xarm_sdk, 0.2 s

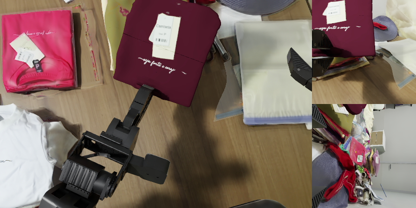R 379 -337 226, 93 27 -26, 28 -96 0, 108. L 363 13 139, 67 -54 -51, -41 31 -86, 16. Camera 190 39 860, 20 -5 -98, -27 -96 0
right.set_servo_cartesian([378.5, -337.2, 226.4, 179.1, -74.6, 17.0])
right.set_gripper_position(850)
left.set_servo_cartesian([363.1, 12.9, 139.1, -120.6, -0.6, -128.3])
left.set_gripper_position(123)

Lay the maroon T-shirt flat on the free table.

left.set_servo_cartesian([353.0, 37.5, 143.6, -122.7, 0.1, -136.2])
left.set_gripper_position(0)
